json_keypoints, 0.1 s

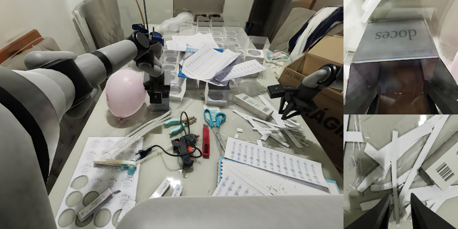R 484 -341 84, 3 17 -98, 100 -9 2, 25. L 640 113 78, 34 -1 -94, 3 100 0, 52. Base. Camera 63 61 525, 70 0 -72, -1 -100 -1
{"right": {"points": [480.1, -361.9, 201.7, 461.7, -339.4, 83.1, 506.7, -343.3, 84.0]}, "left": {"points": [599.2, 114.1, 191.3, 640.8, 149.2, 78.5, 638.8, 77.2, 78.4]}, "base": [0.0, 0.0, 0.000]}

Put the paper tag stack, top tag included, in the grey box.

{"right": {"points": [479.2, -362.2, 201.7, 459.5, -339.3, 83.3, 505.6, -343.4, 83.9]}, "left": {"points": [599.2, 114.1, 191.3, 640.8, 149.6, 78.5, 638.8, 76.8, 78.4]}}
